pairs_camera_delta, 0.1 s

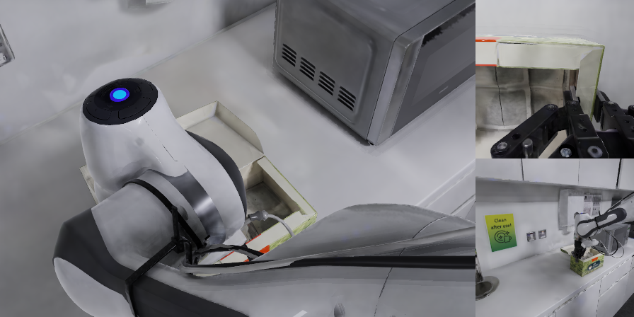R -112 161 762, -2 63 78, -80 45 -38, 19. Camera 805, 0 -61 -79

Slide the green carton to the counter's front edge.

position x=-3 y=+16 z=-15 rotation rx=+0.9 ry=+0.0 rz=-1.8 grip=-19
